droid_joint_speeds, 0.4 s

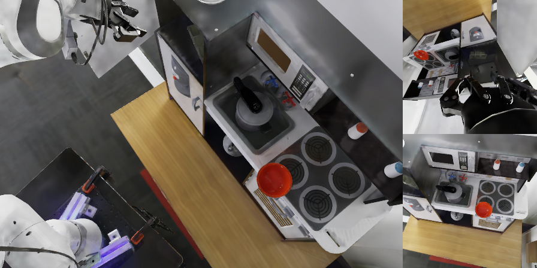R joints 2 -20 20 -126 -23 133 60, 541 162 379, 57 -20 -80, 42 91 7, 55. Camera 269 -296 1056, 23 21 -95, 67 -74 0

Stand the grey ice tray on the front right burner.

[-0.36, 0.56, 0.15, -0.02, -0.91, 0.63, 0.55, 0.38]
